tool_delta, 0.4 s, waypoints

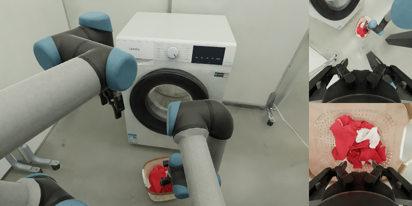R 105 1088 559, -1 100 8, 98 -1 20, 85. L -148 430 486, -1 100 -1, 64 0 -77, 85. Camera 1218, 0 64 77, 100 0 0

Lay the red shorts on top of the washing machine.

R500498544 L500500500
